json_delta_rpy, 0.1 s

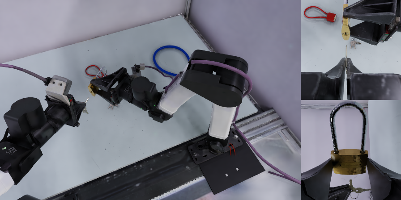R 317 25 158, 82 57 -3, -2 -2 -100, 57. L 256 90 173, 70 -62 -35, -65 -76 2, 1. Camera -111 -10 700, 48 -18 -86, -37 -93 -1

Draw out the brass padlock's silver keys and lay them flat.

{"right": {"grip": 0.19}, "left": {"position": {"x": -0.9, "y": 0.5, "z": -2.2}, "rotation": {"roll": 0.0, "pitch": 0.4, "yaw": -0.1}, "grip": 0.00}}
